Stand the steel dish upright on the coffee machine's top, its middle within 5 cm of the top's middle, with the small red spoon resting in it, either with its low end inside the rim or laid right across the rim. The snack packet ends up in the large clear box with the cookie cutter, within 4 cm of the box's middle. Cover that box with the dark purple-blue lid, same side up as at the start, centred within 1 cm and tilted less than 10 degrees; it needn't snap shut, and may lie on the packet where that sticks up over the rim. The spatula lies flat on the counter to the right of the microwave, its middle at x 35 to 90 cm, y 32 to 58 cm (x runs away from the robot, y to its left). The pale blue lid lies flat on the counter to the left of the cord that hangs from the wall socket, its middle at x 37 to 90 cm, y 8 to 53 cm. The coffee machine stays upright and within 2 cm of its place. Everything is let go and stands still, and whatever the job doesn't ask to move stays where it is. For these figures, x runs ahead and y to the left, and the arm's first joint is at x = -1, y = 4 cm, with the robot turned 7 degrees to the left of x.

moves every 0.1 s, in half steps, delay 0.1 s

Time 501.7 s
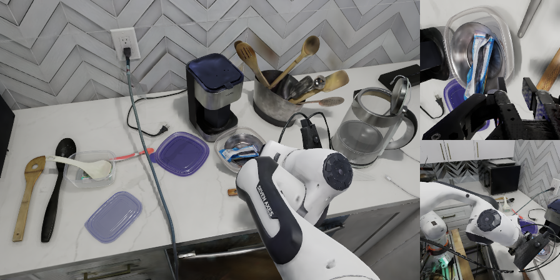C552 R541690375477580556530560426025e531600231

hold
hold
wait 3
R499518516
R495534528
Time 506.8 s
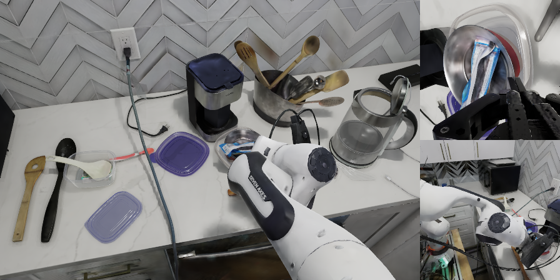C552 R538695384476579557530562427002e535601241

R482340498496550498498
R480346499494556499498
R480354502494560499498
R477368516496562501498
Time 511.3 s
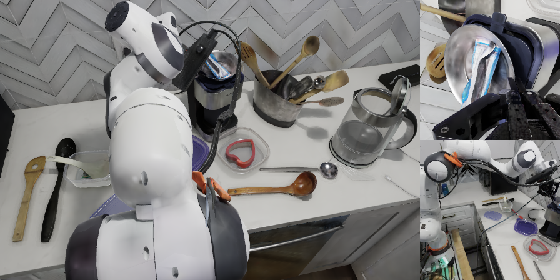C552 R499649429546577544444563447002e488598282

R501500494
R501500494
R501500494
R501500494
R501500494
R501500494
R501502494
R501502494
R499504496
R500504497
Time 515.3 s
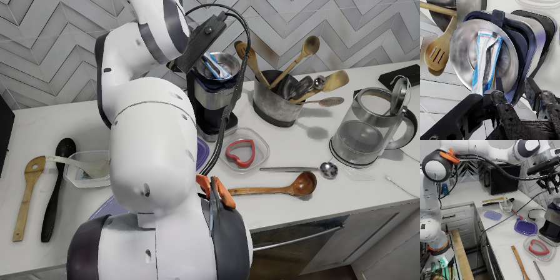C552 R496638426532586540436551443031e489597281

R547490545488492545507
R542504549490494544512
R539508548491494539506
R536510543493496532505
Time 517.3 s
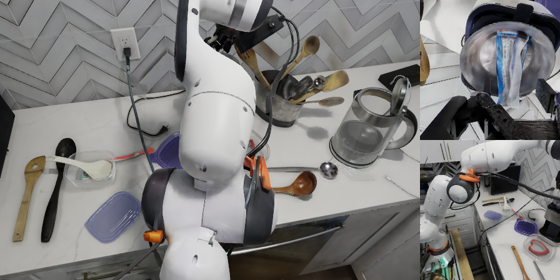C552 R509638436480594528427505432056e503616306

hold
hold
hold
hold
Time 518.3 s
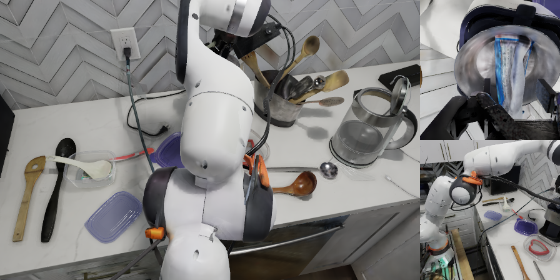C552 R508645437479595524426501433056e503618308

R495530506
R497524507500504497500
R499522506
R501524504499504496500
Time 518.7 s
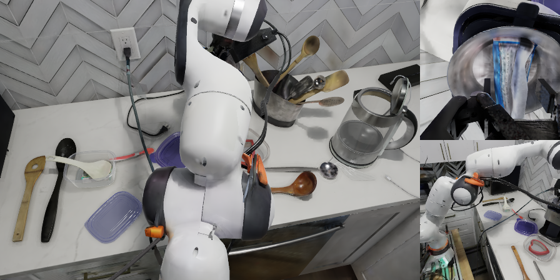C552 R507650438479595522426499433056e503619309

R502524506
R503522505
R503516505
R505512504
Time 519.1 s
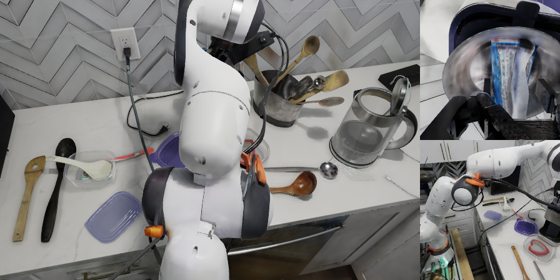C552 R506652438479595521425498434056e503619309

R507508503
R507506503
R507506503
R507506503
R504506499
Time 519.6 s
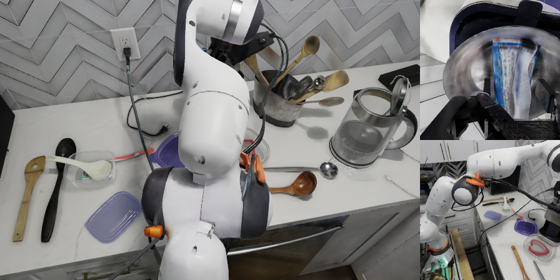C552 R506653439480595522425499434056e502619309

R504504495
R503500493
R501496492e504496495
R503494493
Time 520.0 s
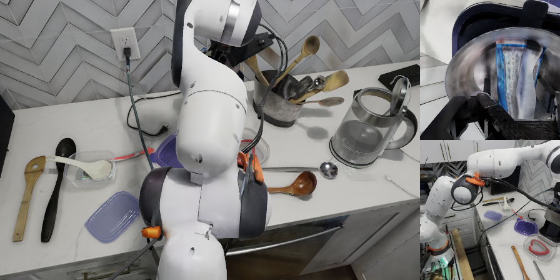C552 R507654440482596522425501434056e502618309

R499496496
hold
hold
R500502503
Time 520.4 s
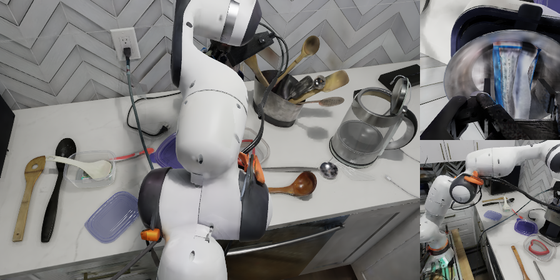C552 R507653438482596522425501434056e502617308

R501502504
hold
hold
hold
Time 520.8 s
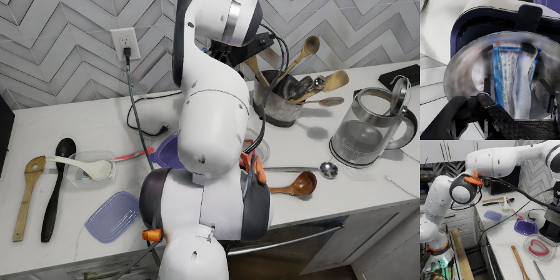C552 R507653438481596522425500434056e502617308

hold
hold
hold
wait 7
R500498500498500501460
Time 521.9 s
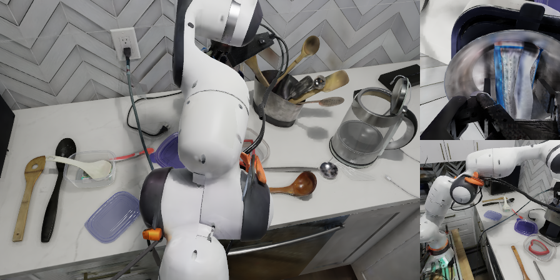C552 R507653439481596522425501434056e502617308

R500500497498500501460
R500500497498500501460
R501500494498500501460
R500500493498500501462
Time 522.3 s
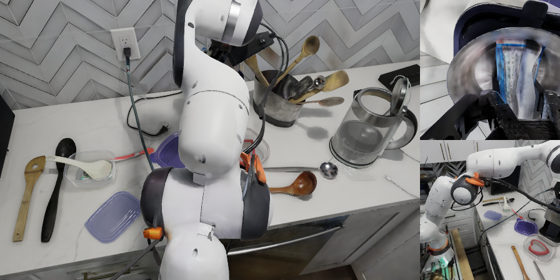C552 R507653440481596523424501434038e502618309

R498500494498498501462
R498500494498498501462
R498500494
R499500496
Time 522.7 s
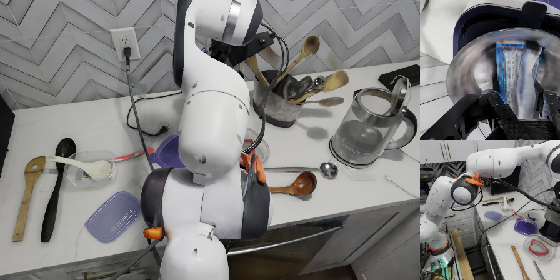C552 R507653439481596523424501434037e502618309

hold
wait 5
R505466489503498500490
R512430482507498500490
R528426460508492497490
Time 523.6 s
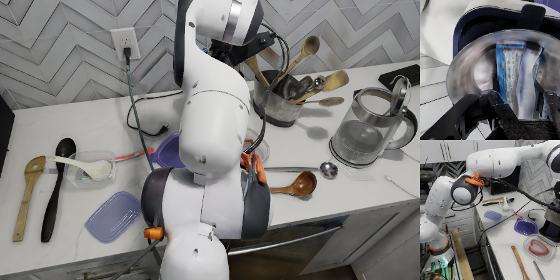C552 R507653439481596522425500434037e502618309

R542432441507486493490
R548452427504482492490
R553478416500480490490
R556498409497480490490
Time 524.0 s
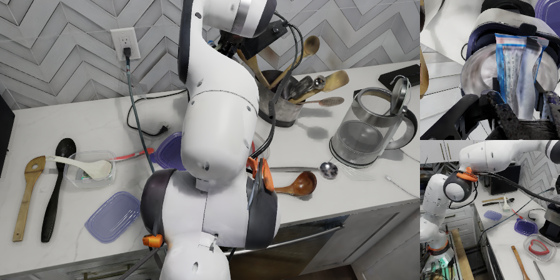C552 R513643434482595525429505430037e504613304

R558508405496478488490
R541512427497484490490
R543512426497484490490
R546512423498484487490
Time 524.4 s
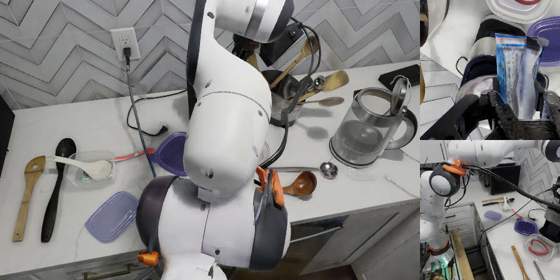C552 R521642422483596521438506422037e505606295

R558512415497480485490
R547508432499486488490
R547518432498484487490
R548530429497478485490
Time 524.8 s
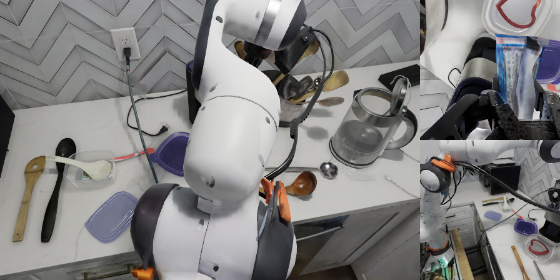C552 R527643414485597518445506417037e504602289

R552540424497474482490
R547560435497472482490
R538576446498472484490
R529588458498472484490
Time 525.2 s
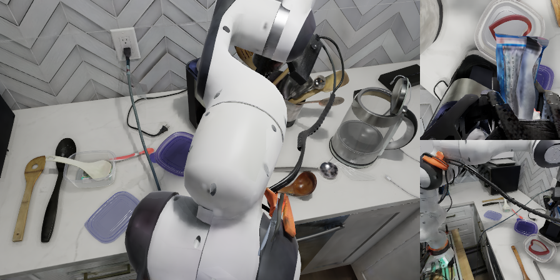C552 R534648405488598513456506411037e504599283

R516596471498472484490
R508600484498474484490
R501600492500474486490
R498570497501482487490
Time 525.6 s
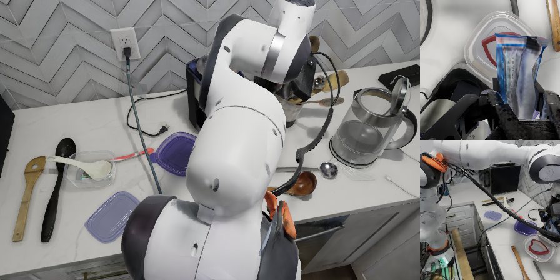C552 R537661400491599508469505405037e504598281

R497570500501482487490
R501574504501480487490
R500588507501478487490
R501572509500484490490
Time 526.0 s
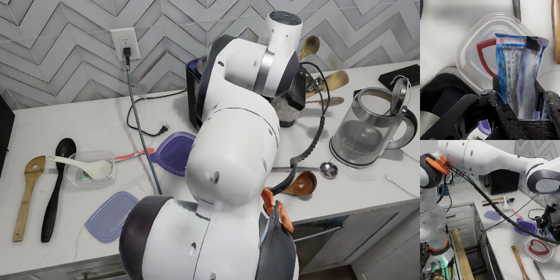C552 R536674400494600505481503402037e503598282

R503576510500486490490
R504580512502486489490
R504580512502486489490
R502584513502488489490
